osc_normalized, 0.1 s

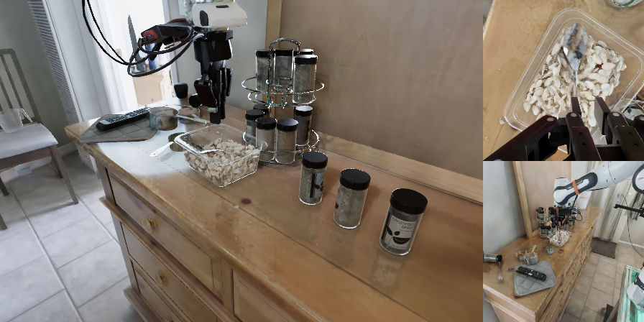R 631 -114 123, 0 0 -100, 87 49 0, 20. Camera 283 -586 332, 58 66 -48, 75 -66 -2

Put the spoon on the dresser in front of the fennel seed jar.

[0.008, -0.008, -0.082, 0.001, 0.002, 0.016, 0.53]
